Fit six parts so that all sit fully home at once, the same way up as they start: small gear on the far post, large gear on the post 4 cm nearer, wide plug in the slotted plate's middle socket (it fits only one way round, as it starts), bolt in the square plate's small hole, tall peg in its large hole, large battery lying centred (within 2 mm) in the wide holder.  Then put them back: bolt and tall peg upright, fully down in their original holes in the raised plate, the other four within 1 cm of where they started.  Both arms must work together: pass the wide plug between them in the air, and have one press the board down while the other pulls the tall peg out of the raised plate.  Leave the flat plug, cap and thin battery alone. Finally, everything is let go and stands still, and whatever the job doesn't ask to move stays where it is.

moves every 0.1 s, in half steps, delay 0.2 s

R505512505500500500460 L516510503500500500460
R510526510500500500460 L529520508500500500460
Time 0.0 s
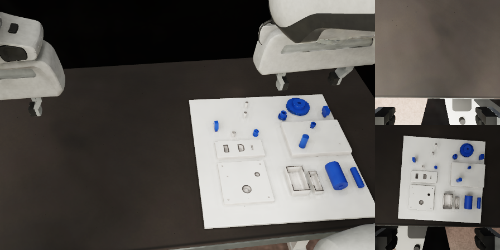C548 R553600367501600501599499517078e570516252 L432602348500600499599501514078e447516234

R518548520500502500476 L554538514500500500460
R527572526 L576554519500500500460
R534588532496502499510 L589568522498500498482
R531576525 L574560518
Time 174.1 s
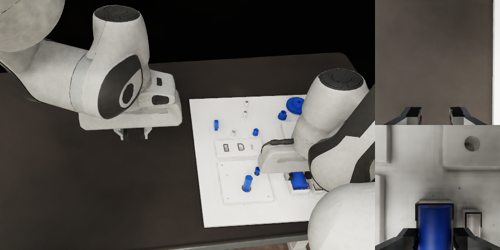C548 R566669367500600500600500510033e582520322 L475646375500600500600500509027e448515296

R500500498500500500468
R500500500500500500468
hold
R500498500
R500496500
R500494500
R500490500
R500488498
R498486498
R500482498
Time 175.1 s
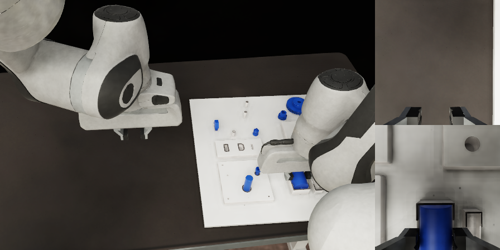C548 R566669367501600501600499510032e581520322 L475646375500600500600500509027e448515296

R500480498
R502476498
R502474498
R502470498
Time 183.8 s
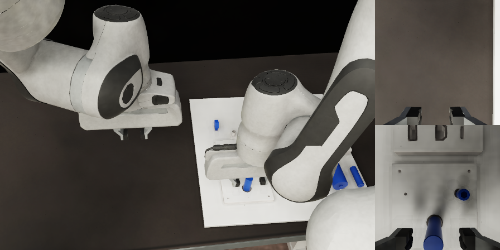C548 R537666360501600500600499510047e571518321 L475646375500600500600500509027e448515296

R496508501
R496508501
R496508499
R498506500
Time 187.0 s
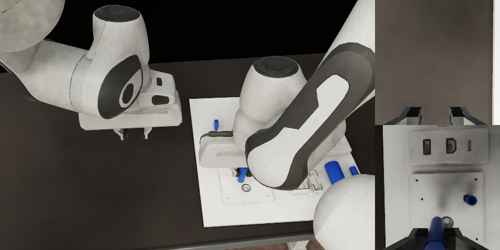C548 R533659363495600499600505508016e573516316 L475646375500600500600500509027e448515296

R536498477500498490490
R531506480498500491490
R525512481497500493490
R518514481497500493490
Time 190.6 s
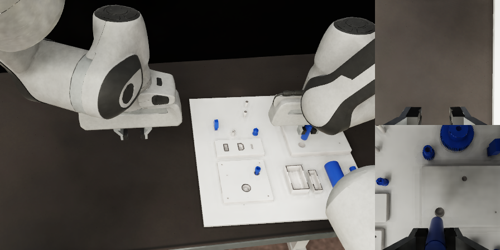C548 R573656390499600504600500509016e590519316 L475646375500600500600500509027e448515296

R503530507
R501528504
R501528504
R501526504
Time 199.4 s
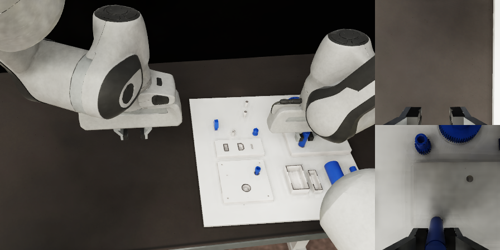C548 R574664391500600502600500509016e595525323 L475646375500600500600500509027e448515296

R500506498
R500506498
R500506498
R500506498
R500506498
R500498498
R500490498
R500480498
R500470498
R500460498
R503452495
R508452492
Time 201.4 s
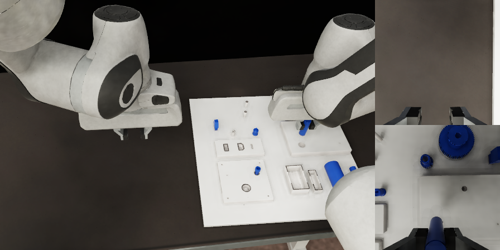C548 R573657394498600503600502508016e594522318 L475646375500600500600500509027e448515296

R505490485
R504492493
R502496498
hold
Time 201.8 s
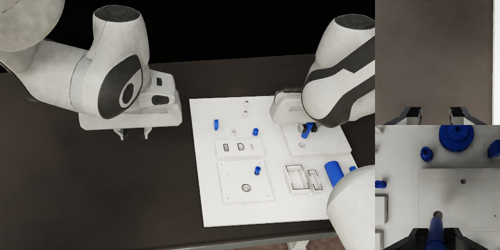C548 R574656391499600501600501509016e592520316 L475646375500600500600500509027e448515296

R499502504
R497504503
R497504503
R497504503
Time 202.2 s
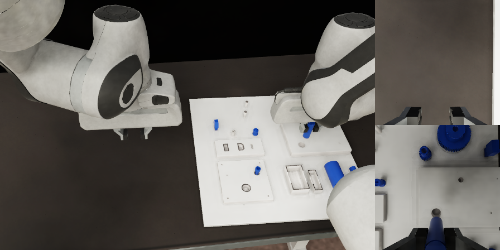C548 R574655391500600501600500509016e590519316 L475646375500600500600500509027e448515296

R497504503
R497504503
R497504503
R497504503
R497504503
R497504503
R499502506
R501500506
R503500507
R503500505
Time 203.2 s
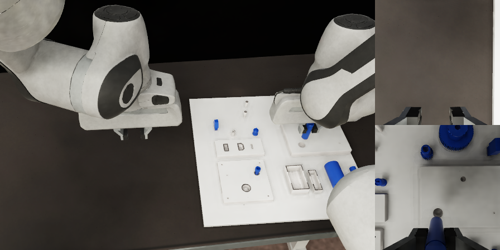C548 R573656391499600501600501509016e591520316 L475646375500600500600500509027e448515296

hold
hold
R502510498
R502520498
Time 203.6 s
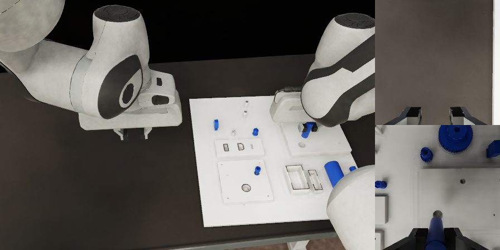C548 R573656391499600501600501509016e592520316 L475646375500600500600500509027e448515296

R500520498
R496522501
R493522503
R493516505
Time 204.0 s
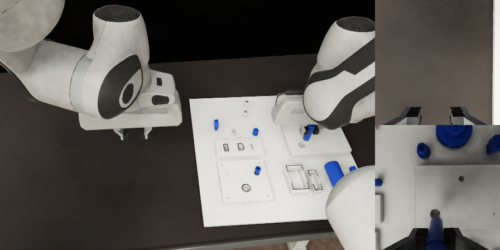C548 R575658391498600500600501509016e593521317 L475646375500600500600500509027e448515296

R493514505
R495512505
R495510505
R495510505
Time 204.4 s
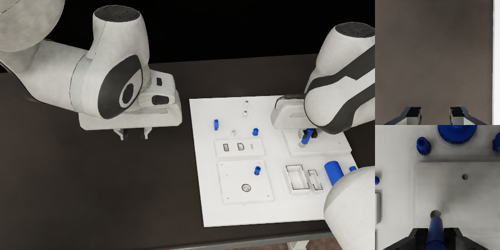C548 R574660390498600500599502510016e594522319 L475646375500600500600500509027e448515296

R495508505
R494508507
R494506507
R494504507
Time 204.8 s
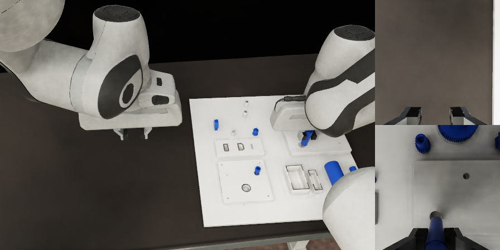C548 R574662390498600500599502510016e595523320 L475646375500600500600500509027e448515296

R495502505
R495502505
R495502505
R495502503
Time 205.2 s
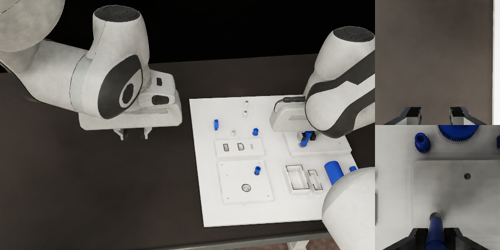C548 R574662391498600500599502510016e595524321 L475646375500600500600500509027e448515296

R497502503
hold
hold
R502502500
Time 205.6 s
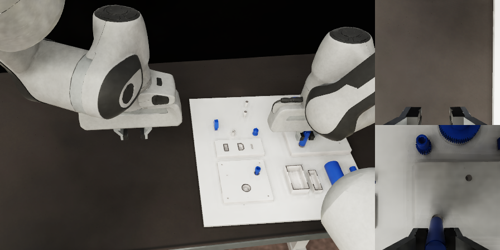C548 R574663391499600501600501509016e595524322 L475646375500600500600500509027e448515296

hold
hold
hold
hold
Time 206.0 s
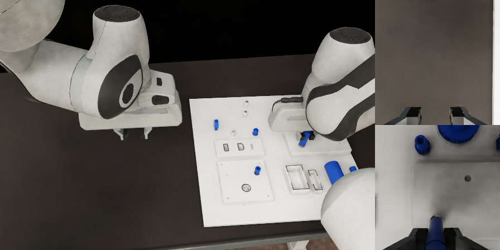C548 R574663391499600501600501509016e595524322 L475646375500600500600500509027e448515296

hold
R500500500
R500502500
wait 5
R500502500
hold
hold
hold
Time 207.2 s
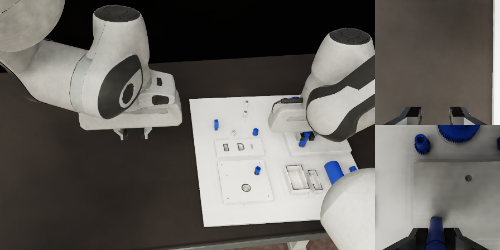C548 R574663391499600501600501509016e596524322 L475646375500600500600500509027e448515296

hold
hold
R500500498
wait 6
R498502498
hold
hold
hold
hold
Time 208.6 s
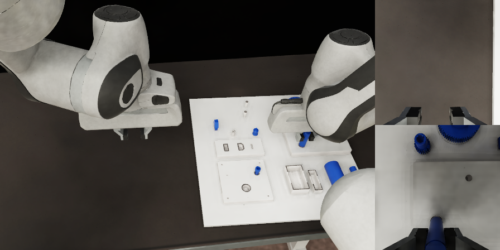C548 R574664391499600501600501509016e596525322 L475646375500600500600500509027e448515296

hold
R500500500
hold
R500502500
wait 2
R500504500
R500504500
R500506500
R500506500
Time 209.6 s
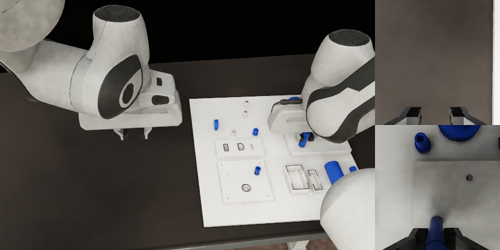C548 R574664391499600502600501509016e596525323 L475646375500600500600500509027e448515296

R500504500
hold
hold
hold
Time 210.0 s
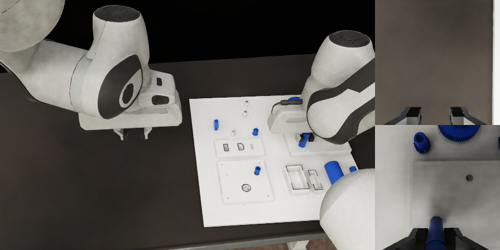C548 R574664391499600502600501509016e596525323 L475646375500600500600500509027e448515296

R500504500
R498506500
R498508500
R498510500
R498510500
R498510500
R498510500
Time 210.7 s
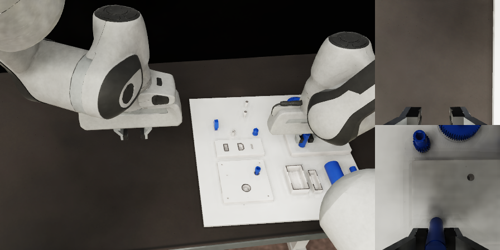C548 R574665391499600502600501509016e596526324 L475646375500600500600500509027e448515296

R498508500
R498506500
R498504500
R498504500
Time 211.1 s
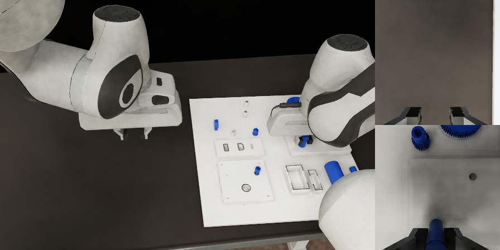C548 R574667391499600501600501509016e597527325 L475646375500600500600500509027e448515296

R498504500
hold
hold
hold
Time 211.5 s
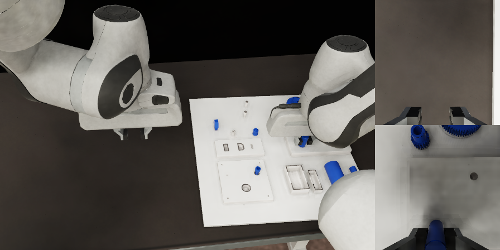C548 R574667391499600501600501509016e597527325 L475646375500600500600500509027e448515296

hold
R498502500498500500517
R498502500498500500517
R498502500498500500516
hold
R505496503
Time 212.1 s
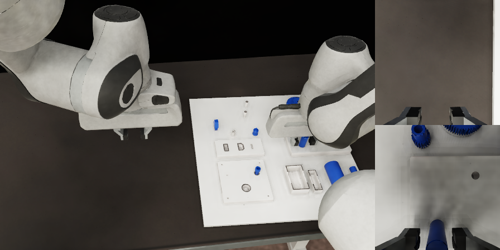C548 R573668391499600501600501509033e597527326 L475646375500600500600500509027e448515296

R507494506
R505494505
R505494503
R502494500
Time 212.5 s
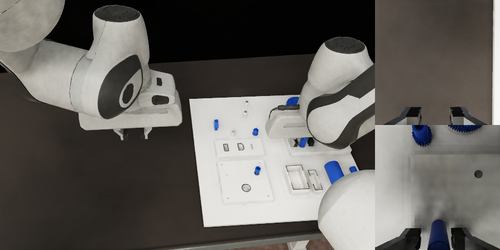C548 R573668391499600500600501509031e598528326 L475646375500600500600500509027e448515296

R502496498
R500482498
R500466498
R493440492
R489418485
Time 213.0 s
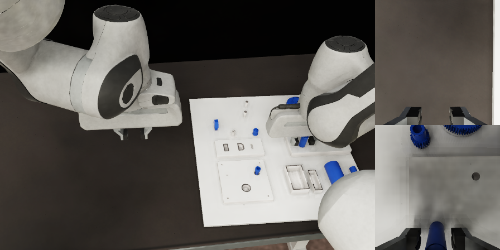C548 R573668391499600500600501509031e597527325 L475646375500600500600500509027e448515296

R467428462
R450446438499496496500
R448470429499496494500
R439484425499496496500
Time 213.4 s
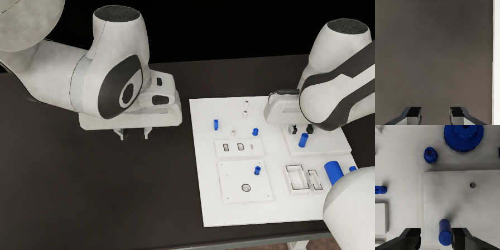C548 R570659393497600501600503508031e594523320 L475646375500600500600500509027e448515296

R438490427
R434494428e421468468
R432496428e420470470
R431498430503502495500
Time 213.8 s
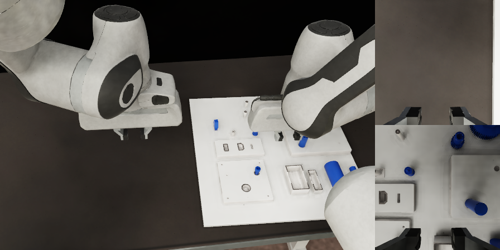C548 R559657384498600499599502510031e586518316 L475646375500600500600500509027e448515296

R436498435504502493500
R446514445504502493500
R461526455503502495500
R478526469
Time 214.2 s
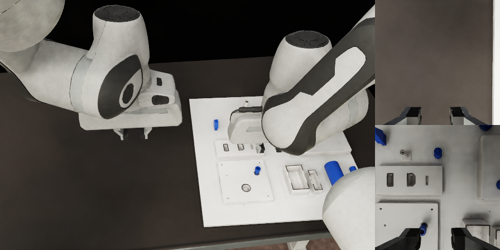C548 R548657375498600499599502510031e579516315 L475646375500600500600500509027e448515296

R490534479
R497538487
R498542491
R493540494498500508500
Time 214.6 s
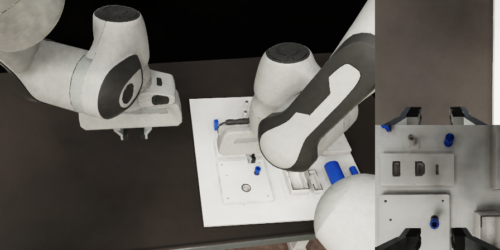C548 R544660371503600500600497509031e575516317 L475646375500600500600500509027e448515296

R490536500498500508500
R487530503498500508500
R489524504501500506500
R489520504
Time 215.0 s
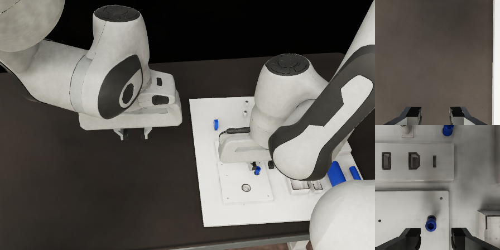C548 R545665370503600500600497509031e577519322 L475646375500600500600500509027e448515296

R489518502
R490516500
R490514500
R492512500
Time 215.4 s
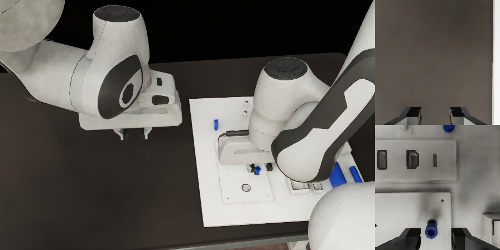C548 R545667370503600500600498509031e578521325 L475646375500600500600500509027e448515296

R492510500
R492510500
R492510500
R492510500
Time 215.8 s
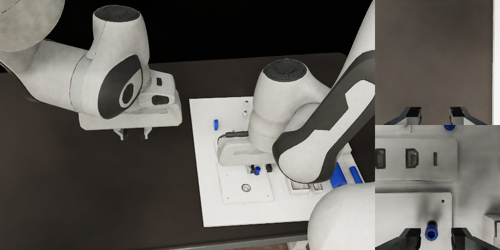C548 R545668370503600500600497509031e578521326 L475646375500600500600500509027e448515296

R492510500
R494508501
R496506501
hold
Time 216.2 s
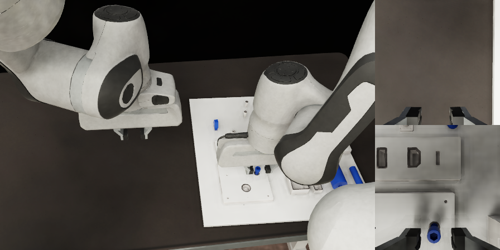C548 R544669370501600500600499509031e579522327 L475646375500600500600500509027e448515296

hold
hold
hold
hold
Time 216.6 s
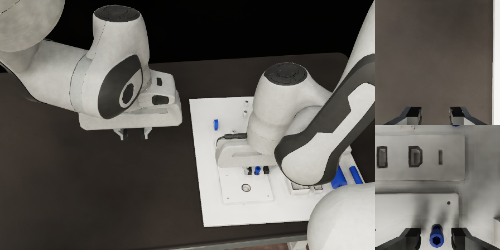C548 R543670371500600500600500509031e580523329 L475646375500600500600500509027e448515296

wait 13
R500498500500500500469
R500500500500500500469
R498500498500500500484
R498500498498500500489
R498500498498500500489
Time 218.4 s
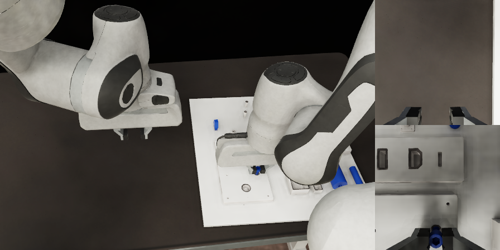C548 R544669371500600500600500509012e579523328 L475646375500600500600500509027e448515296

R498500498498500500489
hold
R498498498
R498496498
R498494498
R498490498
R500488498
R500486498
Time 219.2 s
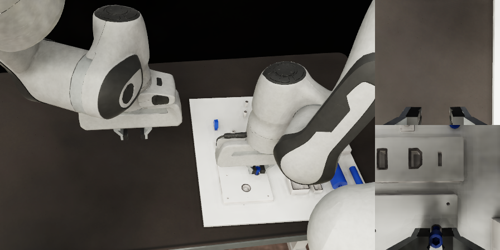C548 R544669371501600500600499509012e579523328 L475646375500600500600500509027e448515296

R500484498
R500472498
R500462498
R500446498
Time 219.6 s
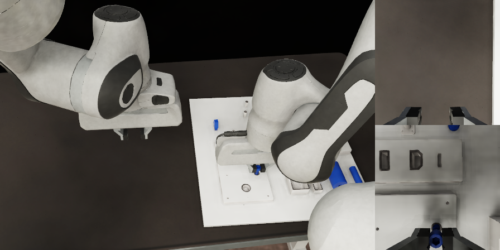C548 R544668371501600500600499508012e579522326 L475646375500600500600500509027e448515296

R503434497
R510450494
R516468491503496495490
R518488492
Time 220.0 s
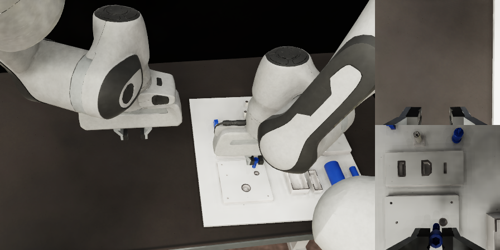C548 R541661372498600499600502508012e577518320 L475646375500600500600500509027e448515296

R511496494
R504498499
hold
hold
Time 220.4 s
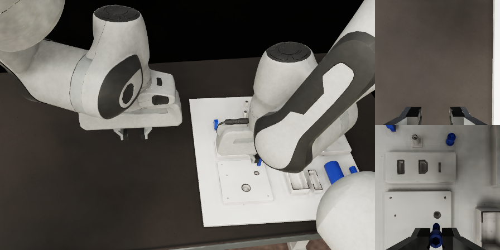C548 R543658370501600500600499509012e573515314 L475646375500600500600500509027e448515296

hold
hold
hold
hold
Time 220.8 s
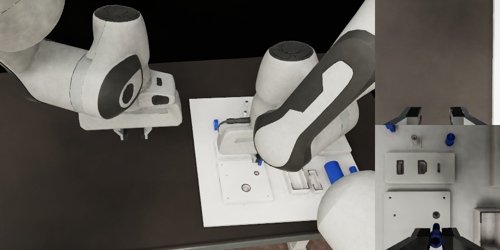C548 R544658371501600500600499510012e574515314 L475646375500600500600500509027e448515296

R500488502
R502476502
R524464520
R550458535
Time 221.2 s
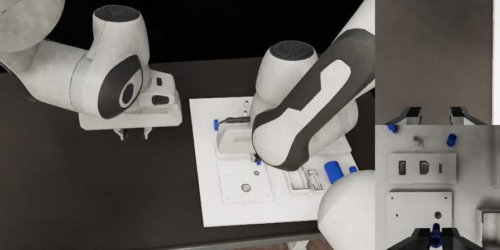C548 R543657371499600500600501509012e573514313 L475646375500600500600500509027e448515296

R573472549502500492490
R583484559500500492490
R577492568
R569494578
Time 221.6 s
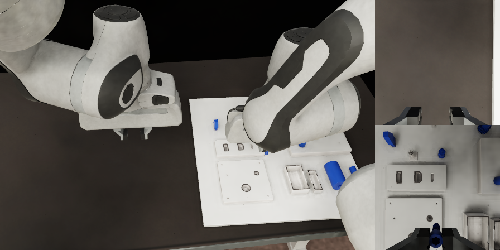C548 R549653375499600501600501509012e569512307 L475646375500600500600500509027e448515296

R561498579
R555504577497500505490
R557508578496502507490
R559512578496502507490
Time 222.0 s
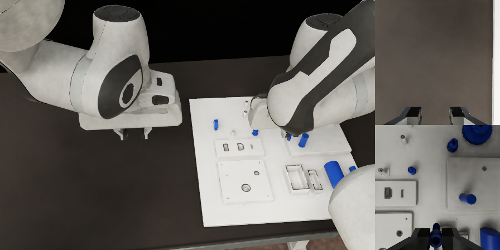C548 R562650384503600503599497510012e574513309 L475646375500600500600500509027e448515296

R558512574495502505490
R561516575495500505490
R563518575495498503490
R563520575
